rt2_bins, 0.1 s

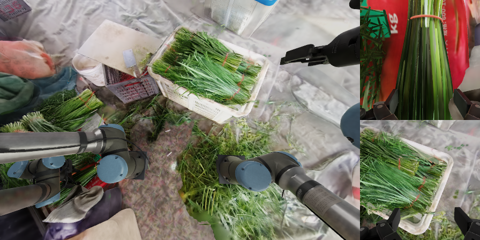R 378 -357 630, 50 2 -86, 0 -100 -2, 87. L -109 694 89, -28 -23 -93, -72 -59 36, 88. Camera 77 2 942, 28 3 -96, 4 -100 -2

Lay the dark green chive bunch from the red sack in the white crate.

0 128 128 128 128 128 128 2 128 128 128 128 128 128 1
